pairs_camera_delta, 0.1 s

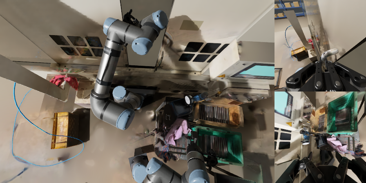R 328 281 796, 28 -24 93, -6 96 27, 88. L -97 -311 788, -64 -4 77, 37 -89 26, 16. Camera 1258, 0 -28 -96

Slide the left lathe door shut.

R: position x=+0 y=+0 z=+0 rotation rx=+0.1 ry=+0.0 rz=+0.0 | L: position x=+6 y=+0 z=+1 rotation rx=+0.0 ry=+0.0 rz=+0.1 grip=-7
